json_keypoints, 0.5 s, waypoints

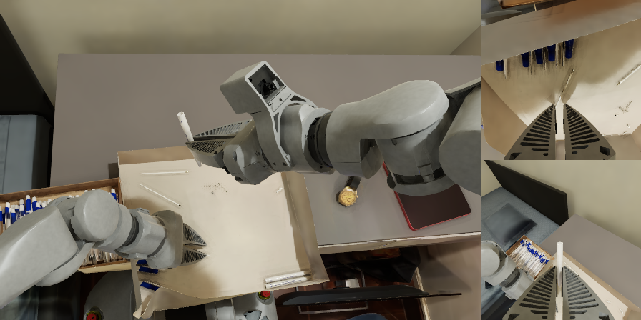R 610 -30 322, 36 48 -80, 66 -73 -14, 8. L 496 -38 24, -7 -55 -83, 99 -11 -1, 14. Camera 372 27 881, 34 -19 -92, -14 -98 15
{"right": {"points": [566.6, -86.8, 418.1, 600.4, -19.2, 323.9, 619.1, -39.9, 320.0]}, "left": {"points": [504.4, 27.3, 123.6, 513.1, -40.4, 23.5, 479.3, -36.5, 23.7]}}

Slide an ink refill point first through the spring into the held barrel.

{"right": {"points": [566.5, -86.8, 418.2, 601.5, -20.5, 323.6, 618.0, -38.7, 320.2]}, "left": {"points": [503.4, 26.3, 118.8, 509.3, -39.9, 17.9, 481.5, -36.6, 18.0]}}
